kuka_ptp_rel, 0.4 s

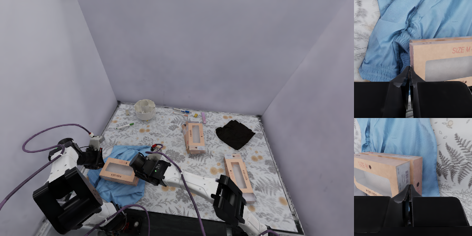R joints 71 135 116 -34 15 79, 206 260 76, 45 45 -77, -9 -84 -54, 0. L joints 47 86 58 -53 30 48, 222 454 83, 47 -24 -85, -10 -97 22, 0. Camera -42 64 805, 66 4 -75, 10 -99 3

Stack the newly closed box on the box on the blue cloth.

R: PTP_REL {A1 0.16, A2 -0.20, A3 -0.35, A4 0.49, A5 -0.03, A6 0.17}
L: PTP_REL {A1 -0.41, A2 0.10, A3 0.14, A4 -0.14, A5 -0.33, A6 -0.29}
